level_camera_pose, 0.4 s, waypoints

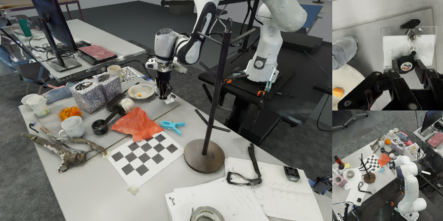R -15 593 849, -2 100 1, 51 2 -86, 33. Camera 657, 0 64 77, 100 0 0
R496648462498600501551502414033

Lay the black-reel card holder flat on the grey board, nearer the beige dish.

R494656461500600500553500415000
